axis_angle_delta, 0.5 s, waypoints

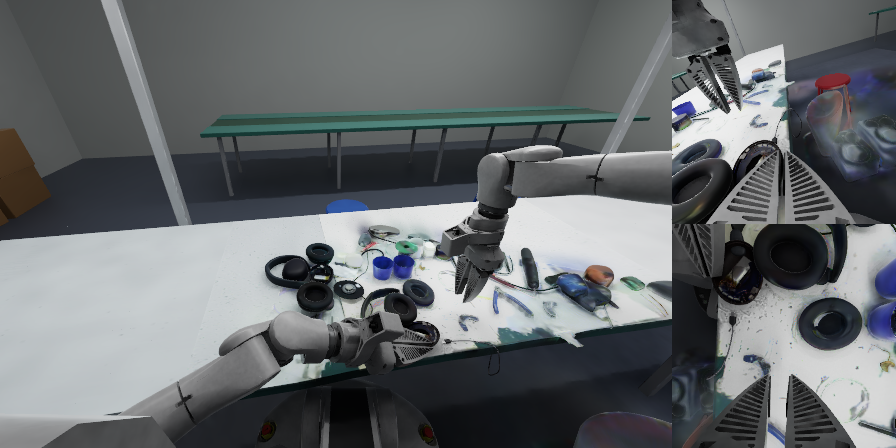R 282 -298 62, 0 0 -100, 97 24 0, 23. L 148 -168 33, 28 -85 -44, -95 -17 -26, 4. Base. Camera -237 26 578, 86 1 -51, 2 -100 0

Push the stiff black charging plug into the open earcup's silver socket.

right position: -0.7 0.7 0.0; rotation: 0.44 -0.19 0.88 0.1; gripper: 2.2
left position: 0.2 0.2 0.0; rotation: 0.30 -0.39 -0.87 0.4; gripper: 0.0
